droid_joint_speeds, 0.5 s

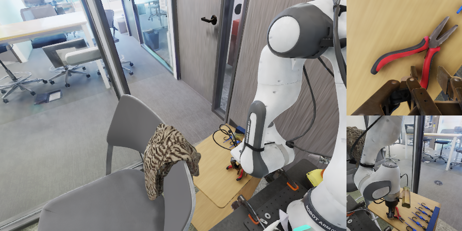R joints -12 35 5 -165 3 200 -137, 280 -23 44, 1 5 -100, -82 -57 -3, 34. Camera 70 435 840, 65 -35 -67, -54 -83 -9

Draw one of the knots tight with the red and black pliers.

[-0.01, 0.00, 0.00, 0.00, -0.01, 0.00, -0.01, 1.00]
